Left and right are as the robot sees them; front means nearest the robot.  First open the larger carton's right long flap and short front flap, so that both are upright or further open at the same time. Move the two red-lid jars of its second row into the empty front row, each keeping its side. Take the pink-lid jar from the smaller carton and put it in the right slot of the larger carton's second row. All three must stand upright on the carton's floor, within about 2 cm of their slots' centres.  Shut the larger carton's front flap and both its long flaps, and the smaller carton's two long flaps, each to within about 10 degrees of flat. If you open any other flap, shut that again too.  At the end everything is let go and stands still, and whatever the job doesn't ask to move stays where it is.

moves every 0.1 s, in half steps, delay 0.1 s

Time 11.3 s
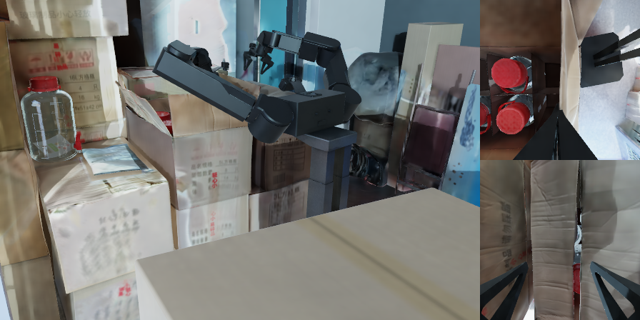C520 R514580773462591517583525550100e600545730 L473589669530594518548501412000e447539589

L540498427502496494500
L541506428502494494500
L541508428502494494500
L541516428502496491500e493536424
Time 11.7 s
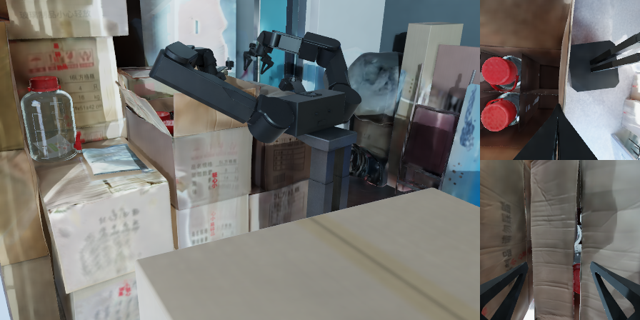C520 R514580773462591517583525550100e600545730 L479588657533592523554502416000e447541574

L543524429502496491500e490546424
L543524432504496493500
L544534438504498495500
L543540439507498495500
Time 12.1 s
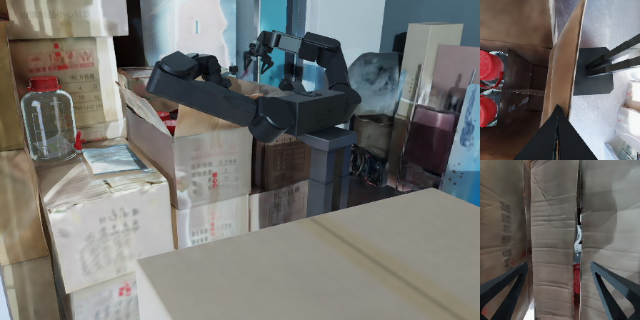C520 R514580773462591517583525550100e600545730 L485593646537589527559500419000e446549561

L537544440504498495500
R493518502 L534550443501498496500
R485538503 L534556450501496496500e494562454
R483548502 L532558451502496494500e494566456
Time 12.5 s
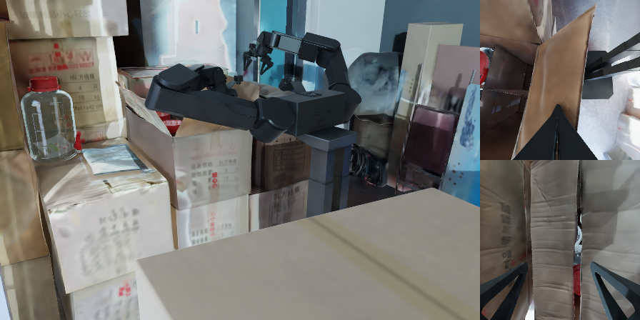C520 R513583774462591517583525549100e599547732 L490602637537588531563501423000e446556552

R480550496e488534518 L515520491501490496514
R475548495e485536518 L496476530497480497514
R476546491 L486464545497480503511
R481540489 L475460555502476504515
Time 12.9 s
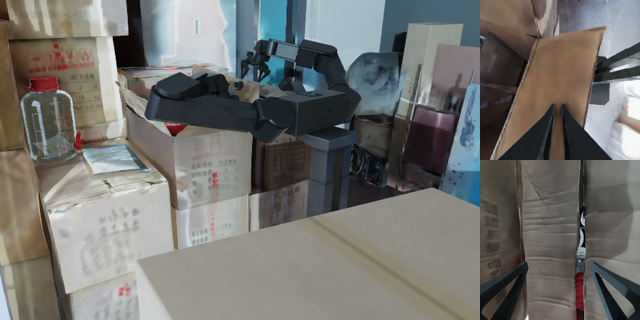C520 R510593775463591517584525549100e597553735 L490603639535588533573497431013e445559551

R481532489 L476458558500474503514
R485528487 L479462550502480504508
R486530486 L480470556502476504513e498472540
R484528484 L476476563499468502513e497472547
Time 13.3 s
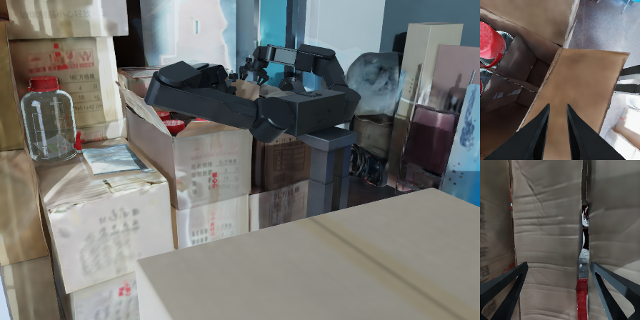C520 R509599776463591518584525549100e596556736 L485597649526588539585498447032e445552558

R487522484 L489484548500482500507
R484516482 L489496548499482502512
R479512478 L480502562497470500511
R483512480497494500500e491514505 L490504546497482500506
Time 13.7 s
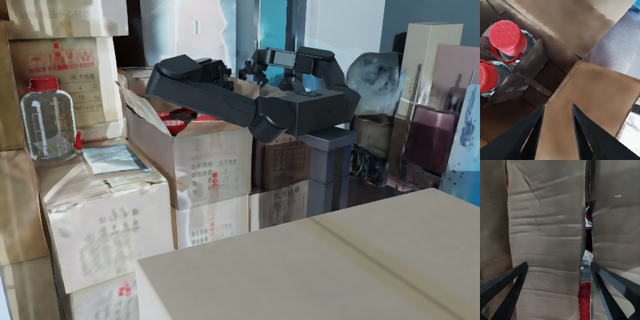C520 R508601776463591519584525548100e596558737 L481595660518589542593498464049e445547566

R478518477496494499500e488516505 L491516542497482500510
R477522478 L481524554496468499510
R480512481 L492524540493480499506e490498559
R481484482497494503500 L493524543496482502510e487506562
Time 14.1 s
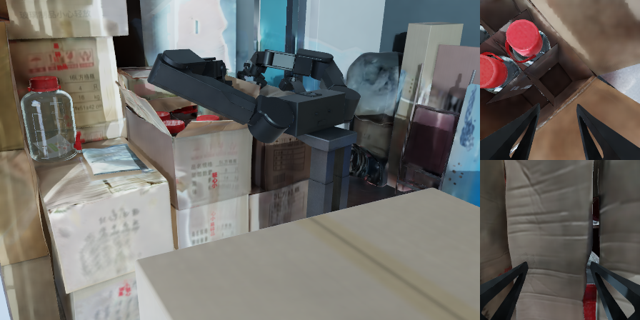C520 R506604774463591517584525548099e595560738 L479599669511591540598498479058e445542577

R483462483496496507500 L484522557500472500510
R483462486499496507500 L493516546497482500505
R478442482494496513500 L496518549497482500510e494508567
R475418480491496521500 L483524558497470500510e490520575
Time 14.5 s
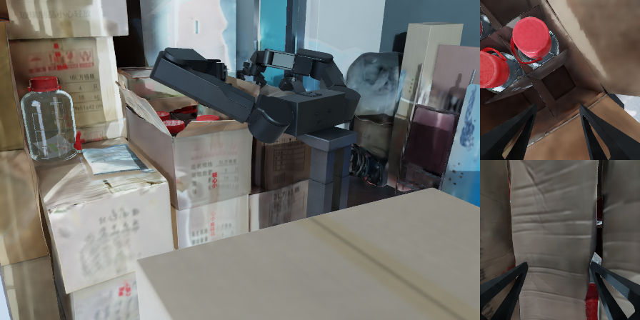C520 R506601773460591514583529547100e595560737 L475603678503591541600498498072e445542590

R474424481495496519500 L493520549498480499505
R466424475498496519500 L502512548499486502510
R460426470493496518500 L489510551502476501510
R456422466494494516500e478490495 L489514554500476500505e490534565
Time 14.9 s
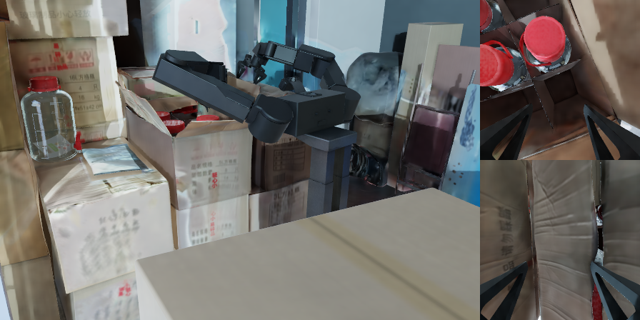C520 R504589773450586511580541543100e595558737 L472608687495592539599499516085e444546602

R444422458497492513500e461484491 L495522553497480500510e488546571
R436432455500494510500 L495526556499476494510
R444444461498496506500 L492518553500478500505
R442438457499496504500 L493528549500484500506
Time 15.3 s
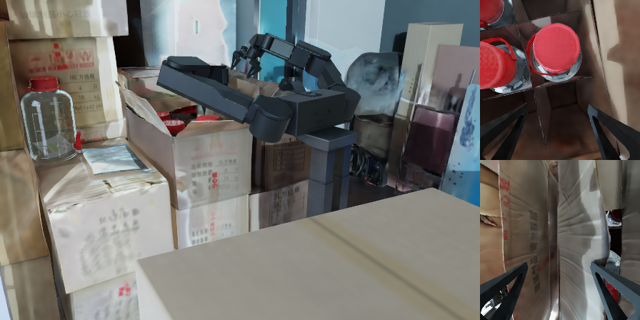C520 R495578767445583508577546545100e589555735 L470613697488593536595500532094e443552614

R441442459 L490544544500486500505e494552552
R441450459 L489550535498486499500e492560548
R460466470e465488486 L502534523498492493500
R468474476e472494490 L502518517
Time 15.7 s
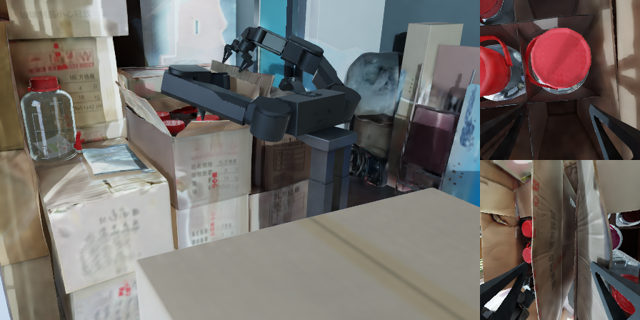C520 R486571761445583508576546545100e581551732 L468623703485593532592501540099e443559623

R467478478 L496514517
R464488475 L500522513
R466488475 L501526508
R474488478 L501518508
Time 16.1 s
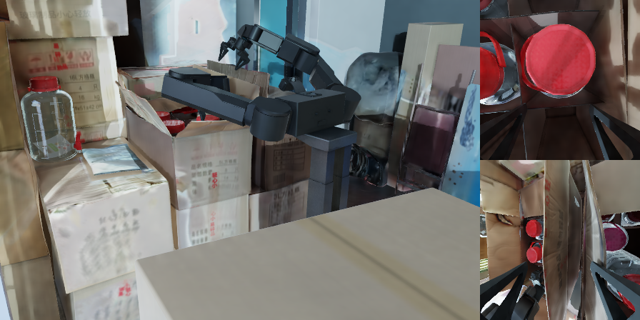C520 R482569758444583507576547545100e577550730 L467626704486593533592500540099e443562625

R477488481 L498514509
R477486481 L498514509
R475486480 L499518507
R477484481 L499518507
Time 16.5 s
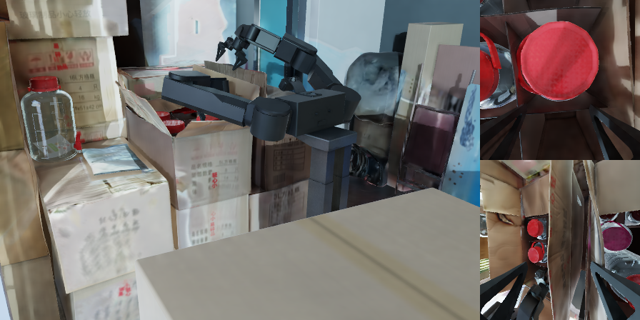C520 R479569757445583506576547544100e574550729 L467628705486593534591499540099e442564626

R482484485 L499516504
R486484486 L499510504e498514506
R490484490 L499506504e497512503
R492484488 L503506503
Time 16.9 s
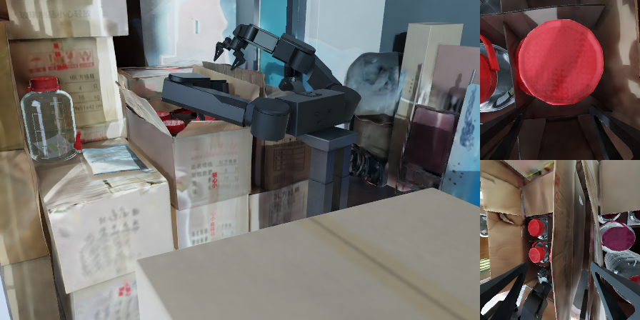C520 R478569756445583506576547544100e572549729 L467631706485593533592500540099e442565626

R492484488 L502496504
R492484488 L503494505
R493486489 L503494505
R495492493 L502496504
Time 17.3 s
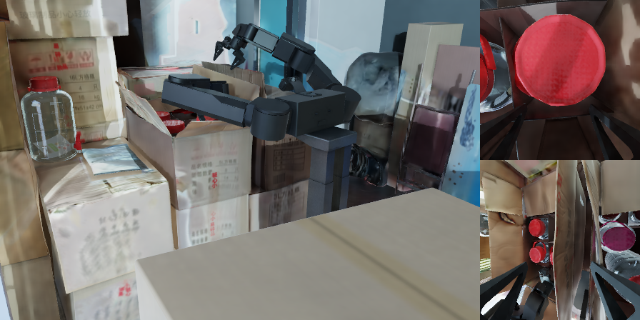C520 R477568755444583507576547545100e572549728 L467630706485593533592500540099e442566626

hold
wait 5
R524506518504498495500 L494502508500506500500
R549512535508500491500 L486502517500510500500
R566518549511504486500 L476504516500508500500
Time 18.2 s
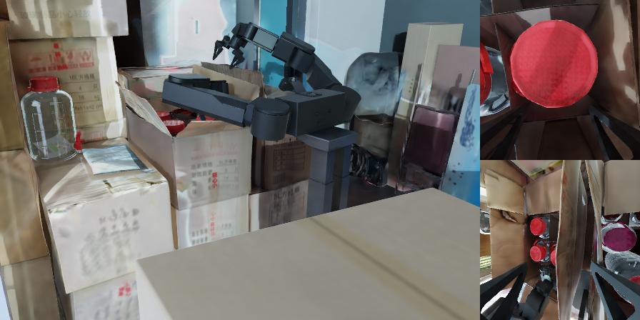C520 R478567756445584507575545548100e573548728 L467629708488593535594499535099e442566627

R575522560511504486500 L478508508
R570524553513502485500 L483508496
R567526545511502483500 L489508494
R567524545510502485500e544482497 L487510503
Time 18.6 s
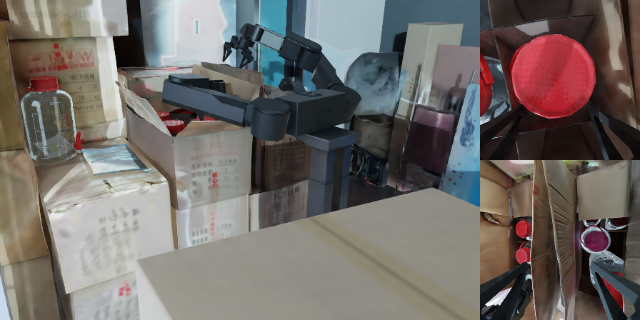C520 R491570765453587514580535549100e581547730 L466629710489593536594498533099e442566627

R570524550511502483500e545480496 L483512514
R574522551511504483500 L481514520
R571528549511504483500 L489514514
R573534547511502481500 L491512508
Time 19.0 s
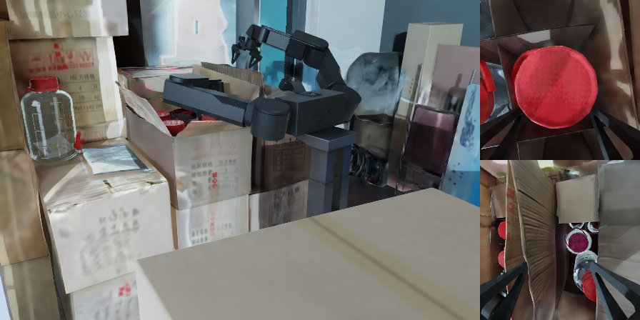C520 R502573774461590521582524551100e588544729 L464629714489593536594498534099e443566628

R568530543511502483500 L491512505
R562538538516504477500e523478488 L491512508
R557548532521502468500e508472484 L492512509
R546554517521500463500 L491512511
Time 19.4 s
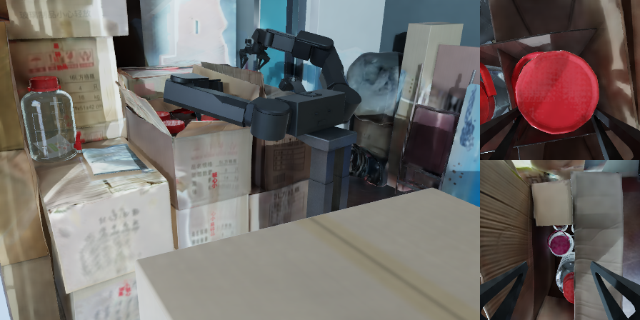C520 R514578782475591532586506551100e592543729 L463629715489593536594498534099e443566630

R531558510521498463500 L490514512
R525564505521498463500 L492514506
R517562498521498463500e463482482 L492516501
R515570497517498467500e465486486 L493516496
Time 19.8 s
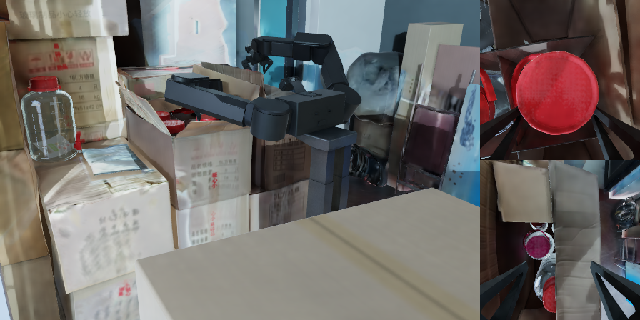C520 R518587785495588547584478550100e589540727 L463629717489593536594498534099e444566631

R521578499513498472500 L493516496
R523568501508498481500 L493516496
R530576507500500487500 L493516496497500503460
R537586515496500492500 L495516496497500503460
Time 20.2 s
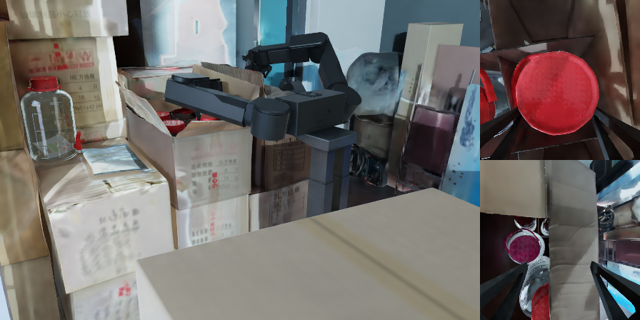C520 R519595785503584554580465548100e585540726 L462629718489593536594498533099e444566631

R537574512496500492500 L495516496496500502460
R555540522495502493500 L495516496496500502460
R562508528 L494516495496498502460
R558476530e535482492 L494504495497498503490
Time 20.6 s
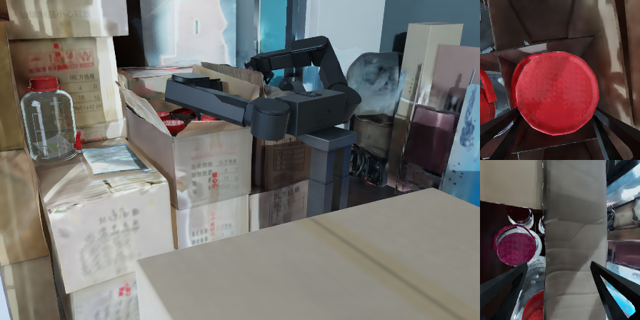C520 R525602788504585553579465550100e588542728 L462629718489593536594498533098e444566631

R546446523e525466479 L494492498
R533434514501506498500 L494482498500500503490
R541440526501508498500 L493476499
R545446530500506497500 L492464501
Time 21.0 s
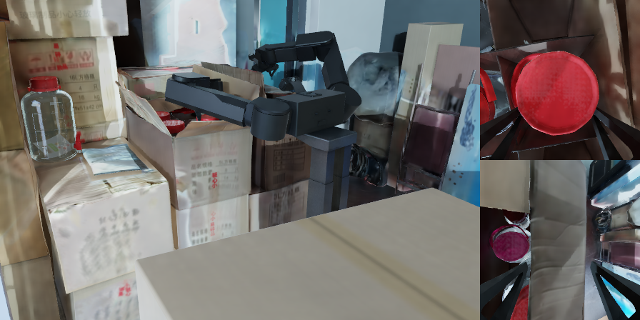C520 R529590790504585553578464551100e592537725 L463629717489593535594499533098e445566631

R549446532501506498500 L491454505505498504490
R556448536502506501500 L490442510509498505490
R568454540500506500500e525480482 L490432512512498505490
R571460543500508500500e521480484 L489422514512498505490
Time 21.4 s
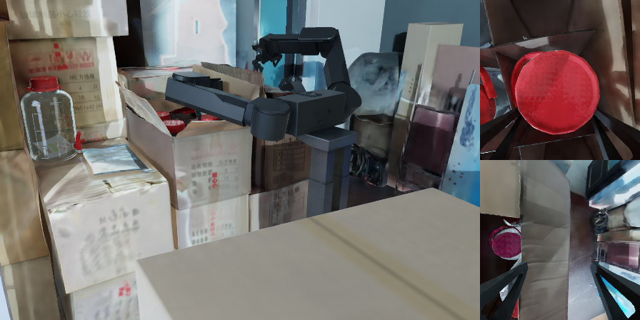C520 R536579794504585553577464552100e596533722 L463629716490594532594499533098e445565631

R575464544500510500500 L489424517513498506490
R574476543499506502500 L486428520515498507490e501476486
R581486546497508503500 L489436519516500506490e500482487
R586492550497508503500 L492440519516498503490
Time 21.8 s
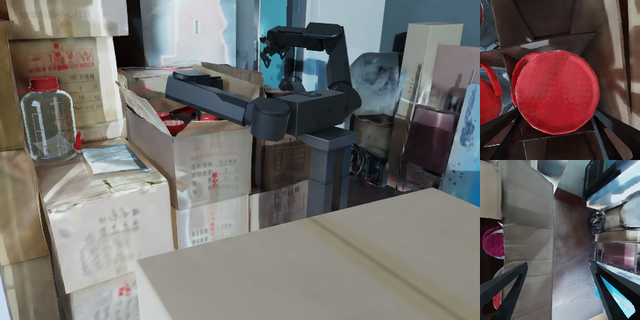C520 R546571801503585552579465551100e600531720 L462627716488594531594501534098e445564631

R584496549497506503500e527504502 L496440517514500501490
R585502547497508503500e523504501 L494440516514500501490
R587514546495508503500 L493446515513498503490
R582528545494506508500 L494460511509498502490
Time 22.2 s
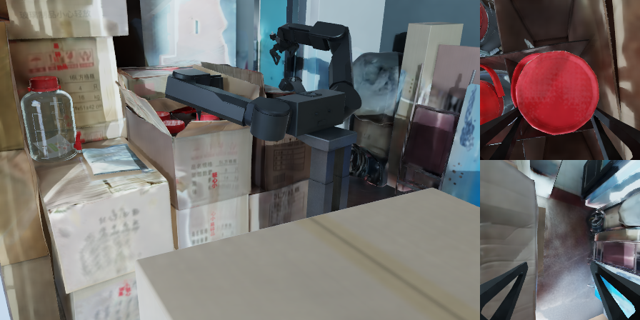C520 R558569808501586552579467552100e605532721 L463621718488593536594500533098e445563630

R582538545492508509500 L495484503
R576554540491506505500
R567568538491506505500
R563572534491506505500
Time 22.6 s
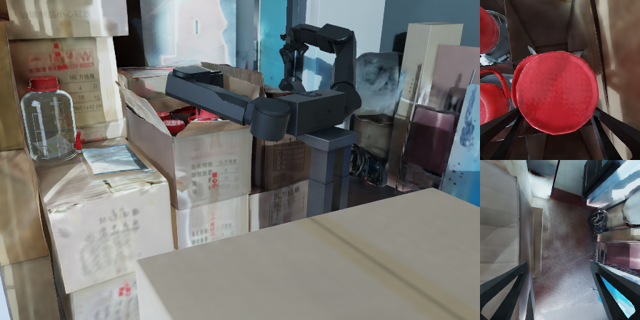C520 R570574816497586550581473552100e611536723 L462619718487592537594499533097e445561630

R561578530491506505500e517532520
R556580526491504505500e516532518
R555580522490504500500
R543566514492506501500
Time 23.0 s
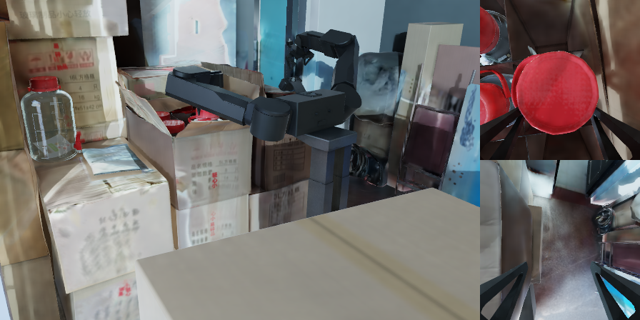C520 R577584820492588547582479553100e614541726 L462619718487592537594499533097e445561630

R535558511493506499500
R528554507494502501500
R526560506493502499500
R530560504492504501500
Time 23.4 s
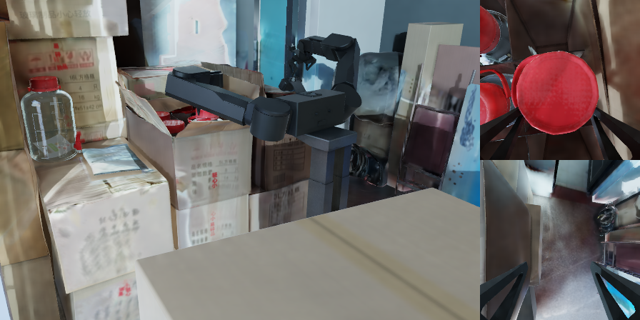C520 R580589822492588547583480552100e615544728 L462619718487592537594499534097e445561630

R523552504493502499500
R520546501493502499500
R522542502494504501500
R524542502494504501500
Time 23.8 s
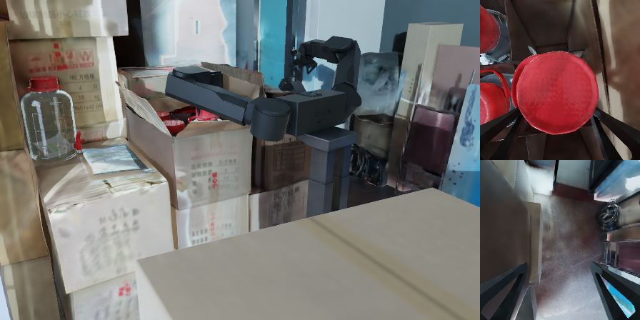C520 R581593823490588546583482552100e616546729 L462619718487592537594499534097e445561630

R523544501493502499500
R518542500494502498500
R517534501494502498500
R517530498494502498500
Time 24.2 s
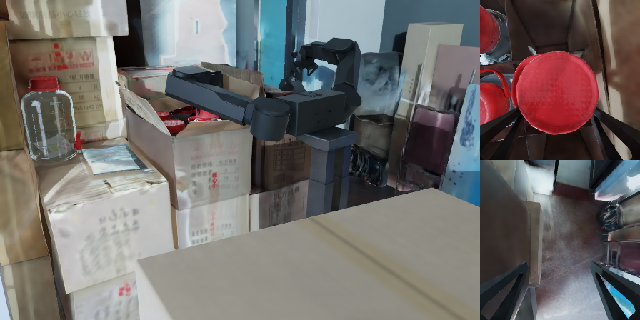C520 R582596824490588546583482553100e616547729 L462619718487592537594499534097e445561630

R518528500
R517528498
R517528498
R517528498
R514522499
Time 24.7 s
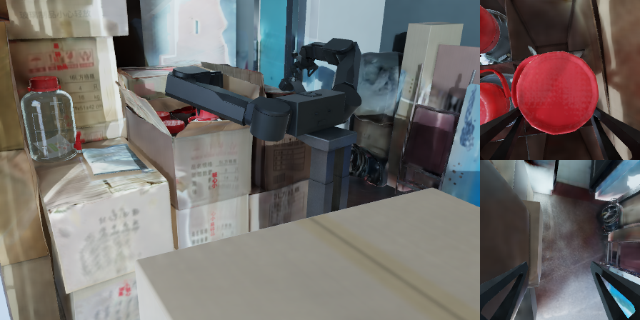C520 R583597824490589545583483552100e617548730 L462619718487592537594499534097e445561630

R508514499
R501506498
hold
hold
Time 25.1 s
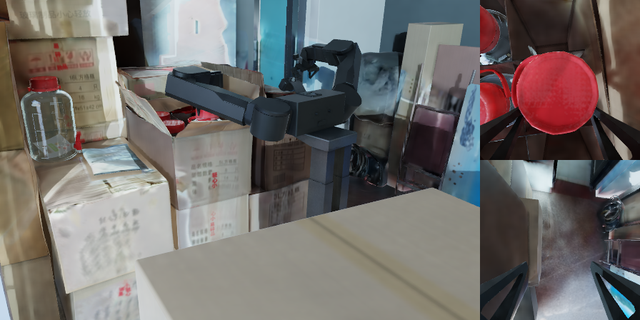C520 R584599824491589544584483552100e617548730 L462619718487592537594499534097e445561630

hold
L502490501
L502478501
L500456503502502501490
L496432507
L494414508
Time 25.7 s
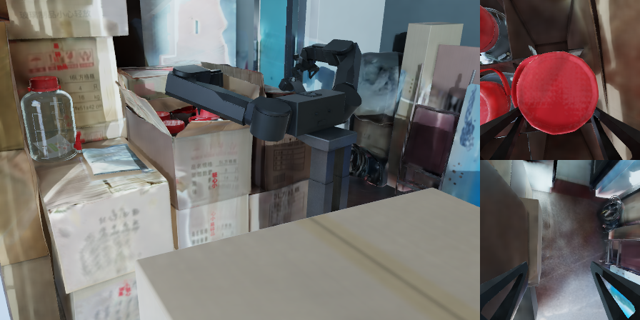C520 R584599824491589544584483552100e617548730 L463615717488593535595500531097e446559629

L491410511
L497412513506500499490
L500410513
L500410513506500499490
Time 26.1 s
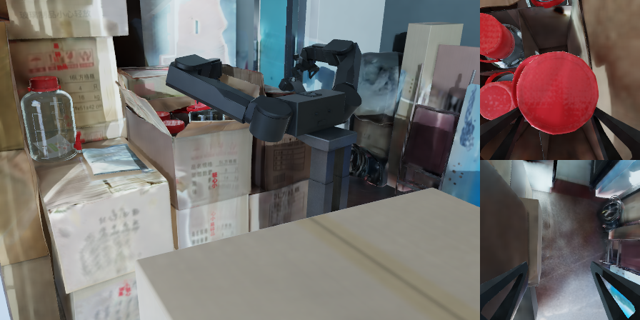C520 R584599824491589544584483552100e617548730 L461602717488593535595500531097e448551626

L499408514506500499490
L500408516507498501490
L499410514507498501490
L500410513
